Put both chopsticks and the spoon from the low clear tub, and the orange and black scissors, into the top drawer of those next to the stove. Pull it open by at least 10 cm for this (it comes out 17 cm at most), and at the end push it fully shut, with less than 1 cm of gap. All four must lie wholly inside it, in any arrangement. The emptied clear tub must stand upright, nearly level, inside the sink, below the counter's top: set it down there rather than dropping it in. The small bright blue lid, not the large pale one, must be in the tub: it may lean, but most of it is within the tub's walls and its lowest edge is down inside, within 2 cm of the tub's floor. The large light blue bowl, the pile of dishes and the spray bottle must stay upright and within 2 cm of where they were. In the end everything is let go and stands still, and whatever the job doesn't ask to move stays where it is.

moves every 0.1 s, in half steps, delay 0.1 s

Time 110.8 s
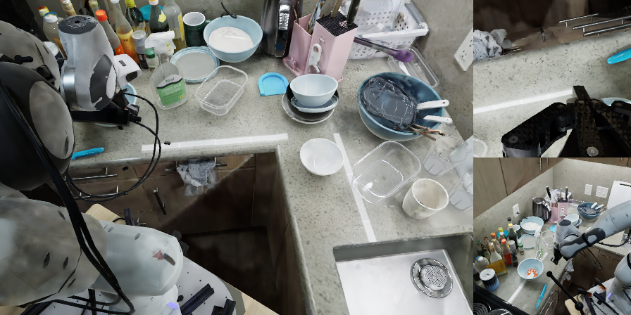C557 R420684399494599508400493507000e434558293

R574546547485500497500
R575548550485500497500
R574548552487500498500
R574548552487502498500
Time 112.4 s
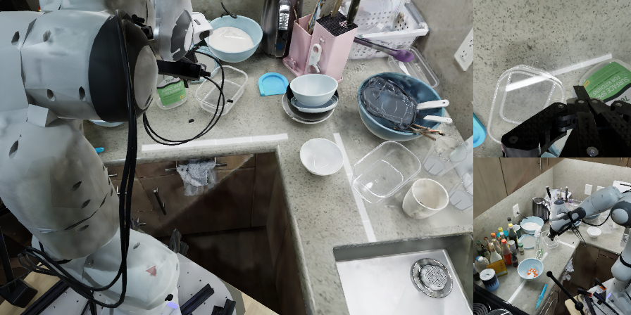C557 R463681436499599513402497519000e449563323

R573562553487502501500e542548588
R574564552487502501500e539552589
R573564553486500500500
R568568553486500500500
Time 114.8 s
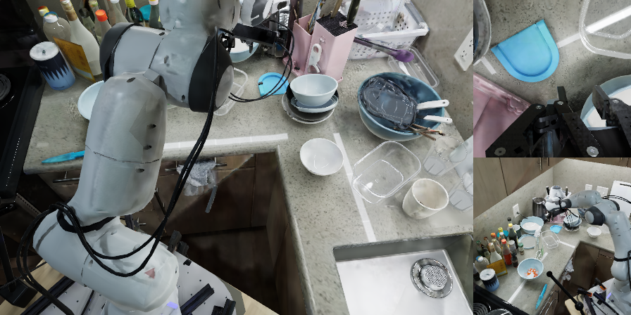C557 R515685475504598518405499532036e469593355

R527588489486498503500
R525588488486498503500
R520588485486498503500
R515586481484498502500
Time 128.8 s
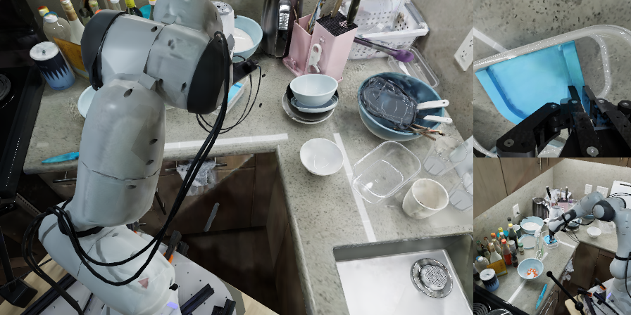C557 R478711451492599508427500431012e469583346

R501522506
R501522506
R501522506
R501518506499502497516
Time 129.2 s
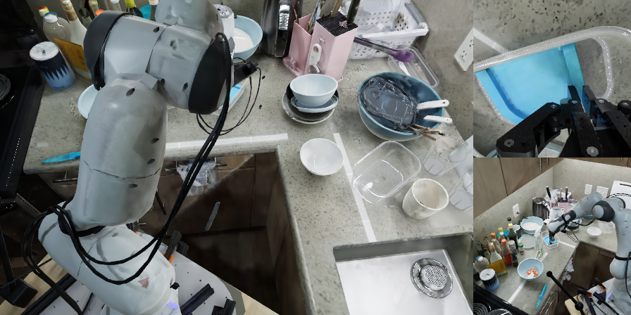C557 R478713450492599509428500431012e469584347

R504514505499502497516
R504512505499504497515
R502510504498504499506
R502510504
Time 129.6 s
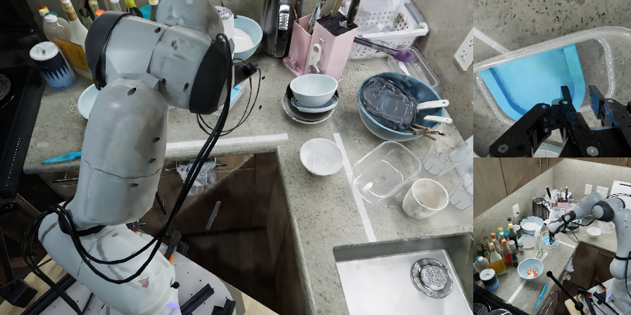C557 R478714451492599509428500431028e469585347

R502510504
R501508506
R501506506
R500502507
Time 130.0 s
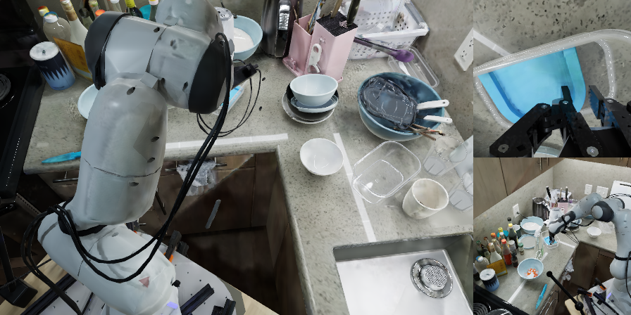C557 R479715450493599508427500432027e469585348

R501500506
hold
hold
hold
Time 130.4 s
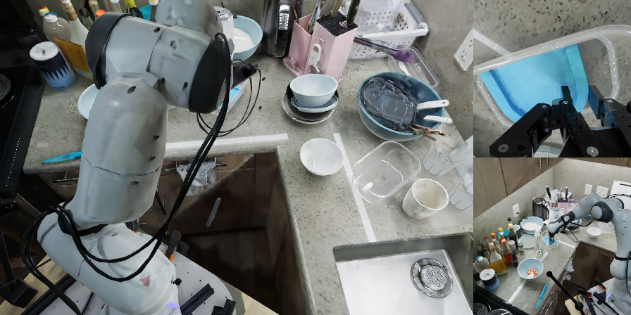C557 R479715451493599508426500432027e469585348

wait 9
R498476496
R498450496
R499426494
R496408492
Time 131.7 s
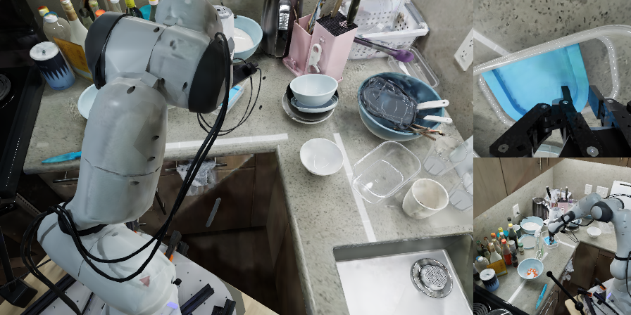C557 R479713452493599508427500432027e468585348

R493394486504488493500
R492390480506478487500
R483412457507472483500
R479440431506468480500
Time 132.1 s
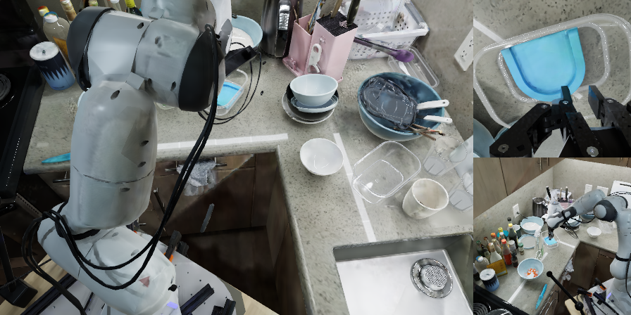C557 R479698453497599511431505428027e465578342

R476468414506470480513
R477484415508474481513
R479490423508478484510
R487492441506482487500
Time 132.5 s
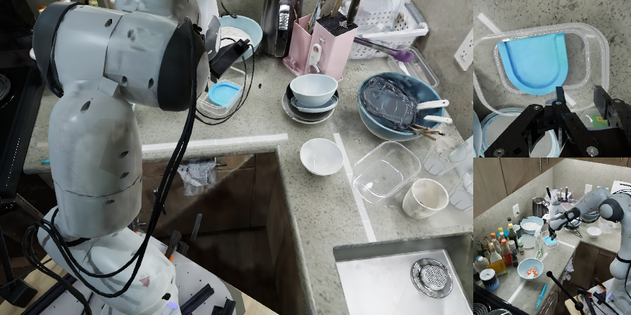C557 R475695444503599512440512421041e460572336

R490490450507484490500
R492490458506486492500
R492490461506488492500
R493490464506488492500
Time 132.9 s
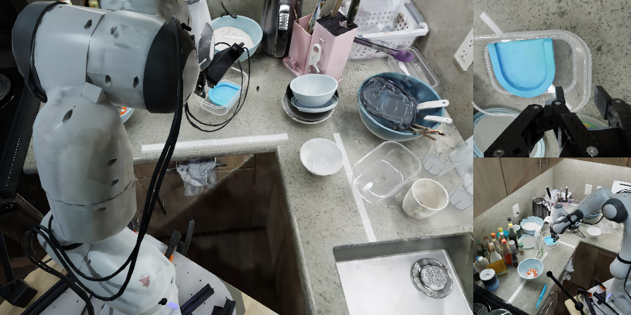C557 R474695440506599513444514418041e458569332

R492488466506488492500
R491488467507488493500
R492488468507488493500
R493490474507490493500
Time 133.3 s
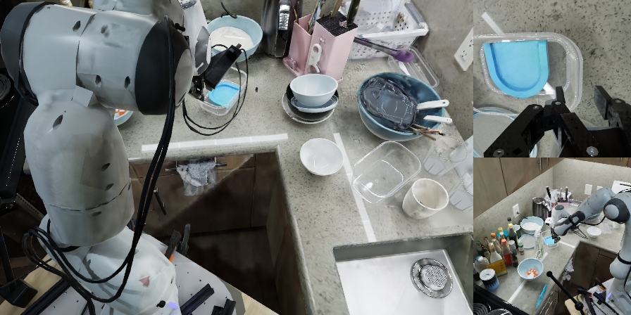C557 R472695437507599514448516416041e456567330

R496490478506492494500
R497490483505492496500
R499490487505494496500
R499490487505494496500
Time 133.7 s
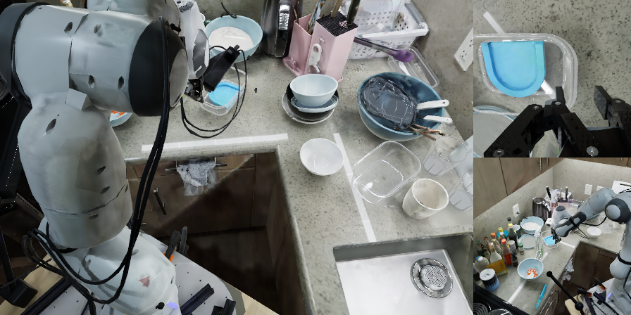C557 R472695435508599515449517416041e455567328

R498492489504494498500
R499492487
R501494491
R503496495
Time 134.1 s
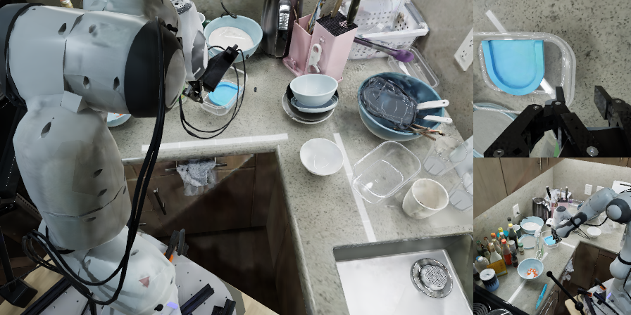C557 R472694434509598516451519415041e454566327

hold
hold
R498502503
R498502503
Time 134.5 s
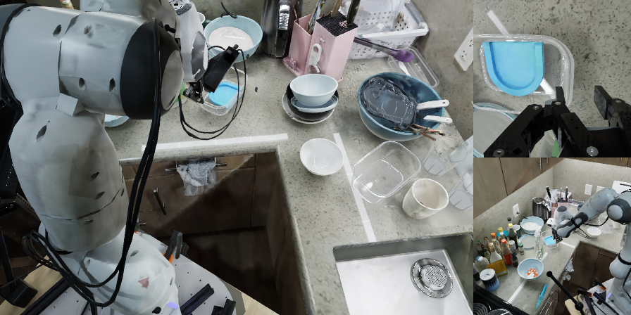C557 R472693434509598517452519415041e454566326

R498502503
R498502503
R498502503
R498502503
R499502504
R499502504
R502530516500502500500
R504558527500504500500
R506564531
R507570529
R508566527
R509552523
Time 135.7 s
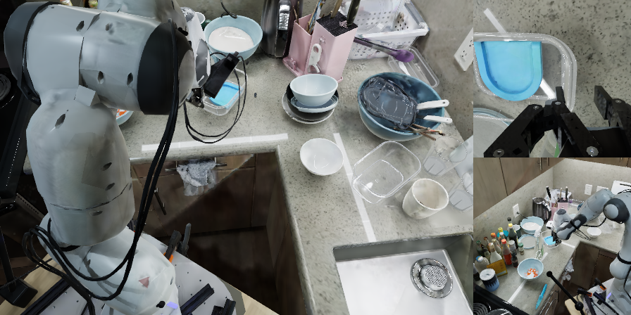C557 R472701435508598517451518415041e457568331

R508540520
R508532517
R509528516
R508524513
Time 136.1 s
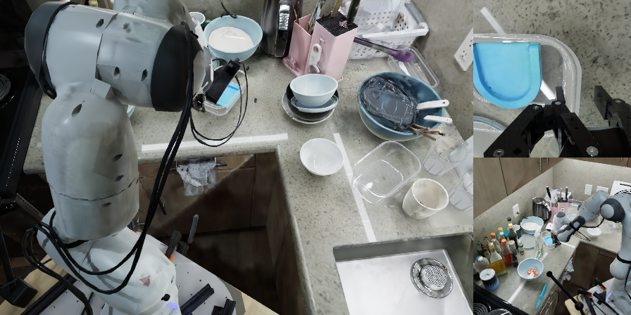C557 R472707436508598516451518415041e460571335

R508522513
R508518513501504496460
R507512512501504496460
R507508512501502496463
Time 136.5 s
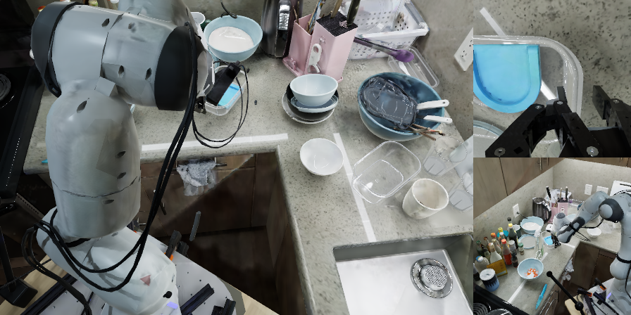C557 R473709436508598516450518415032e460572336

R507506512501502496473
R507506512501502496483
R506508509501502496488
R504508508499502497488
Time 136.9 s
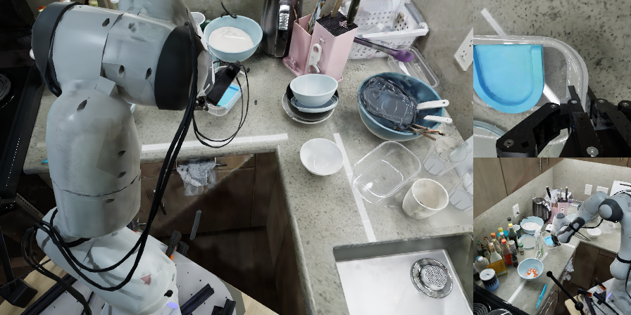C557 R473709437509598517450519415012e460573337

R503508507498500499488
R502508504
R502508501
R501506498
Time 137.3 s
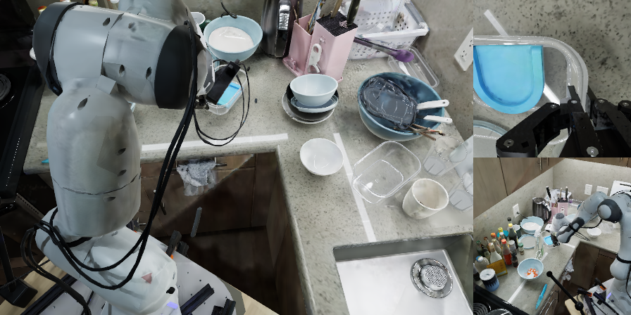C557 R473709438510598517450520416012e460573338

R501506496
R498476492
R499444490
R503406481
R507368476
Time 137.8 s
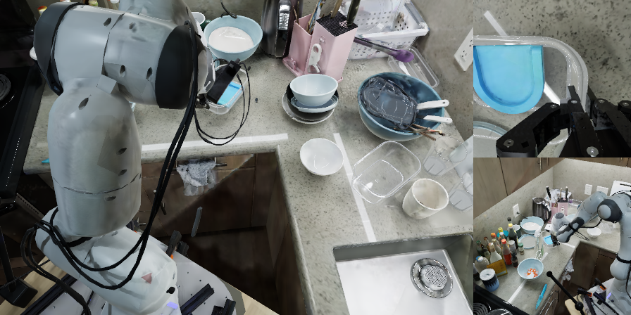C557 R474708438510598516450519416012e460573337

R516338465
R512364465
R513364456
R511366447
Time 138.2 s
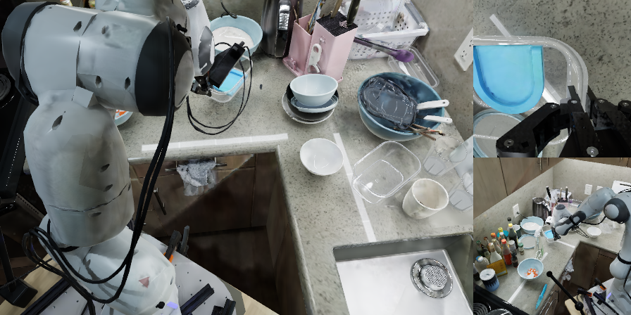C557 R477692438510598516449519416012e456567329

R511356440
R515346438
R515338435
R504378447
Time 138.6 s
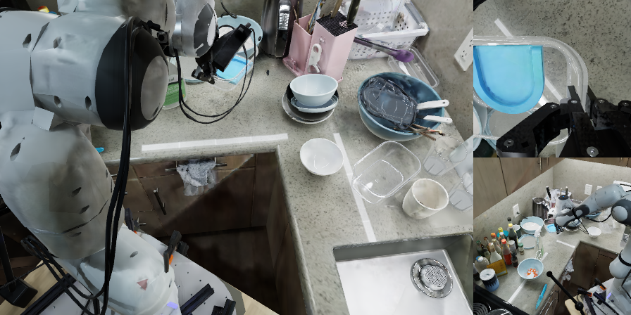C557 R480674434510598515448518416012e450562319

R498420460
R492460473
R491482477
R490488479
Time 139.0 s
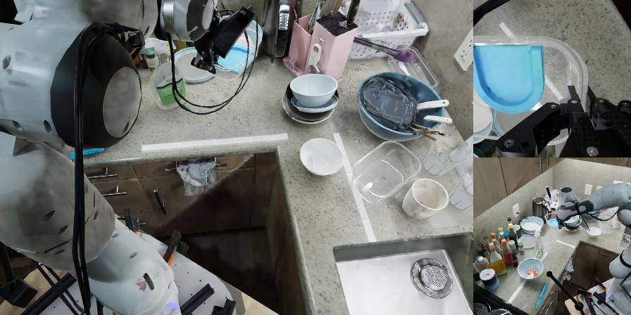C557 R482663430511598516449519416012e445559312

R492488480
R493486481
R494486484
R493488488
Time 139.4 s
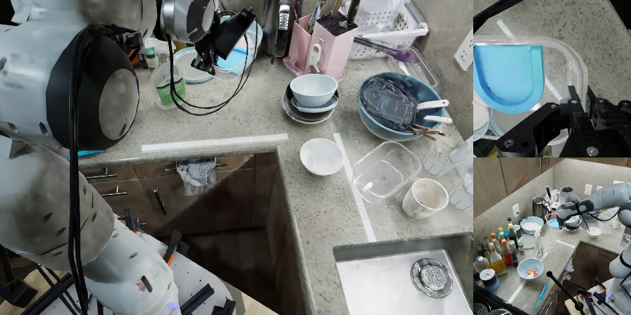C557 R481663429509598516450518415012e445559311

R494492494
hold
hold
R502504504
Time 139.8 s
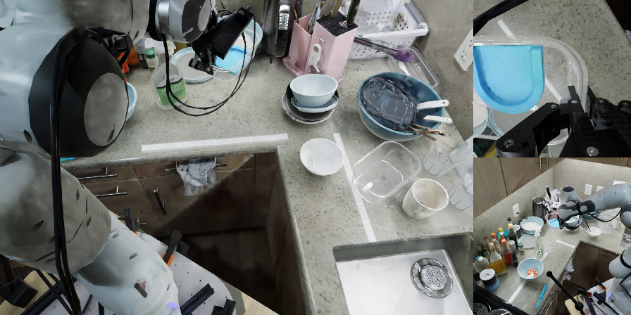C557 R480661427510598516450519415012e443559308

R502504504
R501504506
R501502506
R500502507
R500502507
R500502507
R500502507
R500502507
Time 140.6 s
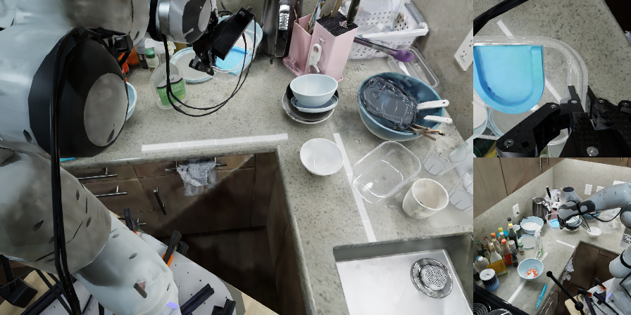C557 R480662427510598516450519415012e443559308

R500500507
R500498507
R501498506
R501498506
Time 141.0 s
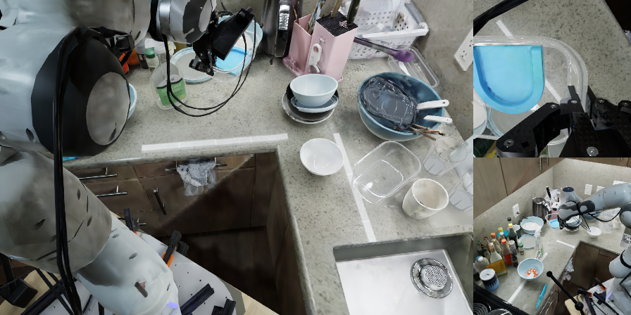C557 R480662427509598516450518415012e443559309

hold
hold
hold
hold
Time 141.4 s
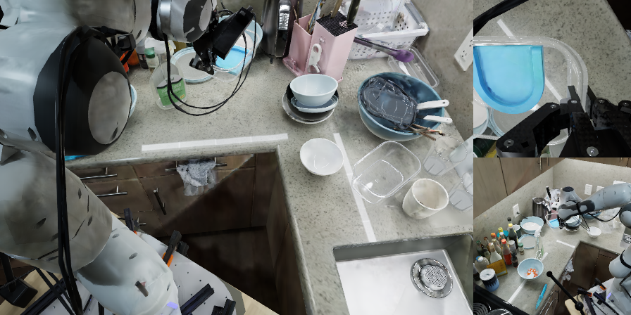C557 R480662428509598516450519415012e444559309

hold
R538502494502512501490e506500502
R637506472502542504490e531504511
R781516421503586507490e569510522
R753518429503576507490e565510522
R844534360500604507490e593518526
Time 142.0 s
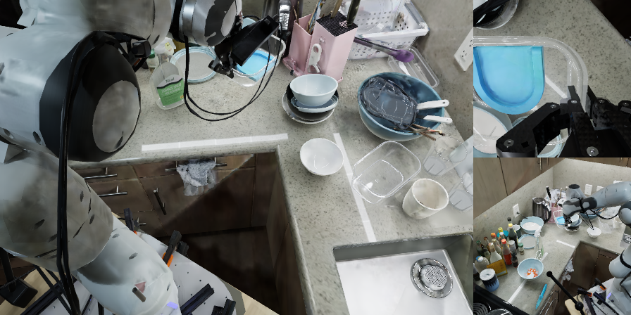C557 R501662422510598515432518429012e448559310

R732530398499578504490e569516522
R814538301499610504490e598524512
R723528346499582502490e573518506
R795538226497616501490e600526490
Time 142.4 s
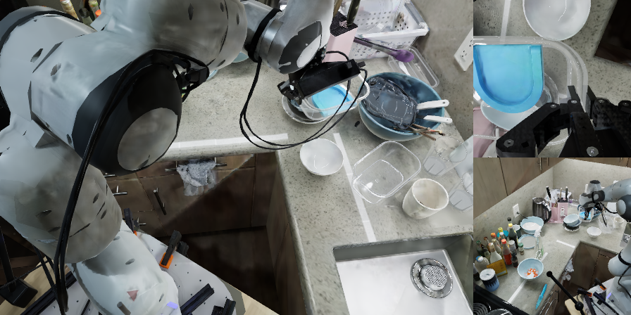C557 R546666399513599510407515468012e460561312

R707528292496586499490e573522491
R737538182492610497490e592530478
R654528274494580498490e566522484
R660532193489596498490e575528471
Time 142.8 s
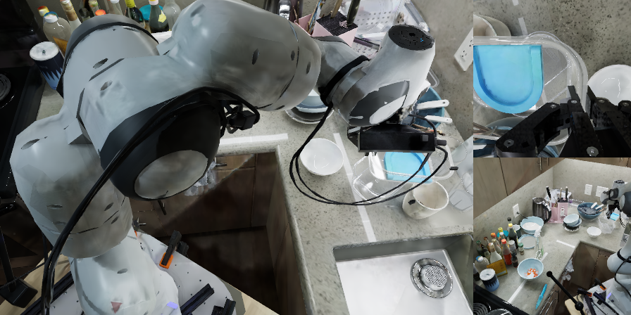C557 R583671358515599501403515517012e472565309

R601520288492568497490e552522480
R592520251489574498490e554524474
R565514295491560499490e544520477
R540508361491542499490e529514486
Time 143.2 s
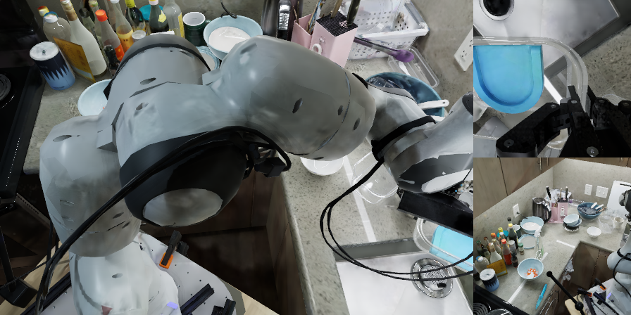C557 R600675319515599493417517553012e480568305

R518504430493524500490
R504500483494512501490
R498498503496506502490
R497496501
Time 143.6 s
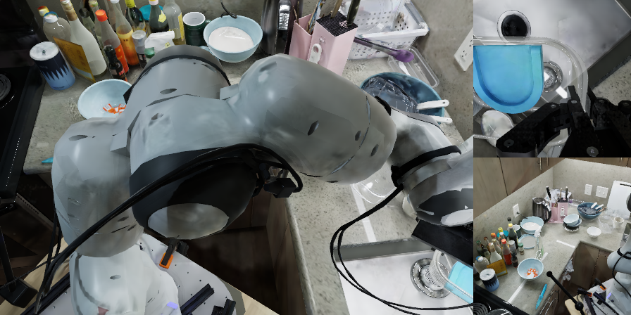C557 R605676306515598489424518563012e484569303

R496496495496504502490
R497498493
R496500495
hold
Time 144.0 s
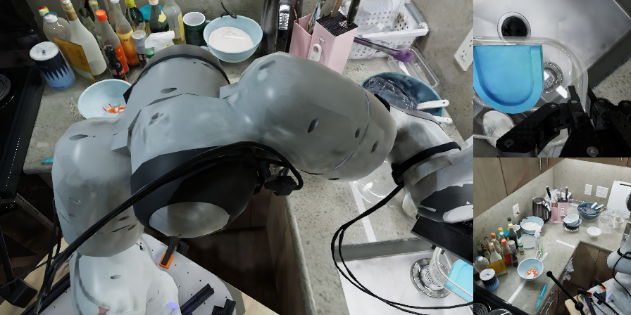C557 R604676306514598488425519564012e484569303

hold
hold
hold
R498526492
R497552483
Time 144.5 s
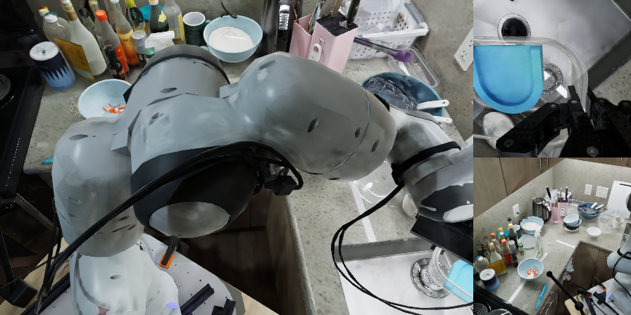C557 R604676306514598487425519564012e484570303

R494576477
R495590472
R495594472
R493592471
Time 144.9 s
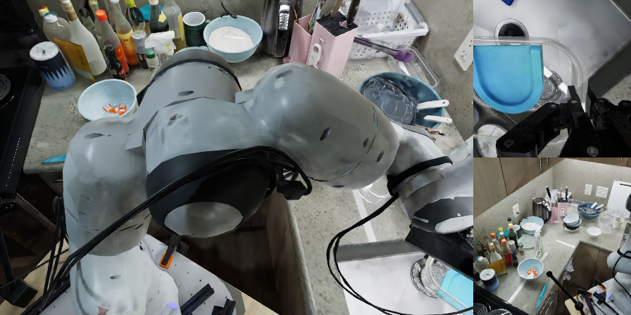C557 R603686303512598486425518564012e487572304

R493588471
R492586473503498495490
R492586473503496495490
R492586473505496496490
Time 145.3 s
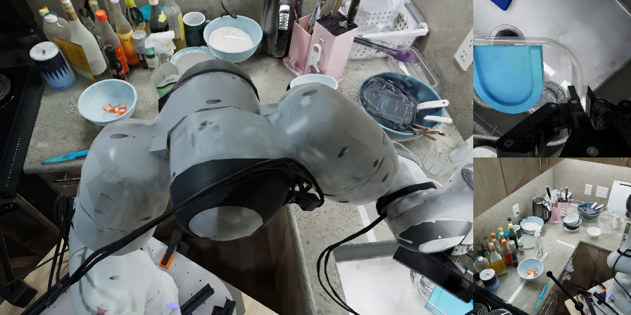C557 R602700299512598485426519565012e493576304

R491586474505496496490
R492586476505496496490
R492588480507496497490
R494588484507498497490
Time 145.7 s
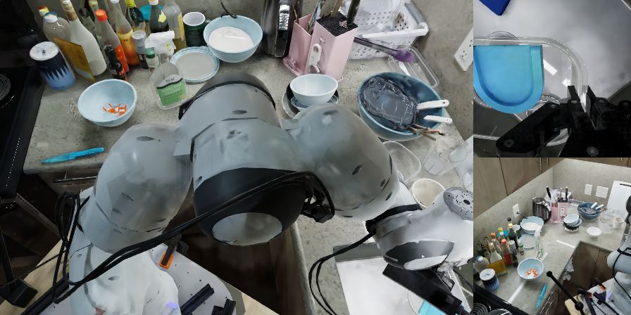C557 R601712295512598484426520564012e498581304

R494590487508498496490
R497590491508498496490
R499590494508496496490
R501590496507496497490
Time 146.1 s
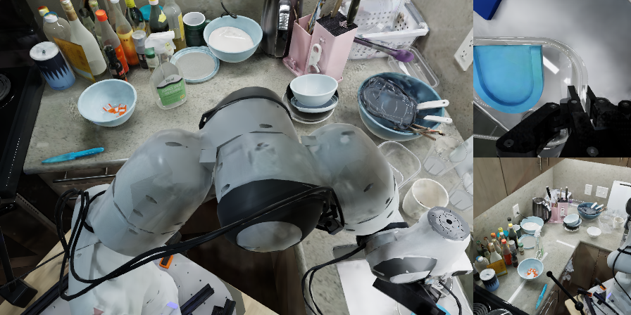C557 R600726292512598485426519564012e504587304

R506562499505498496490
R510556499505498496490
R512550503506498494490
R512548503506500494490
